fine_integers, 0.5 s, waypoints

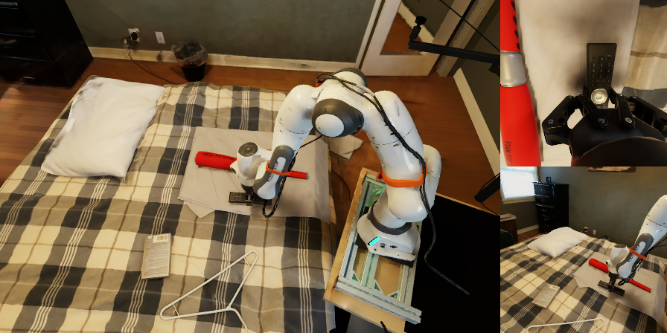R 504 20 21, -4 0 -100, -35 94 1, 49. Camera 231 620 1187, 24 -53 -81, -91 -42 0
50379,1995,2086,5557,-30512,-107,4944

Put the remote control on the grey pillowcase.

51957,2016,1137,5426,-30889,-39,984
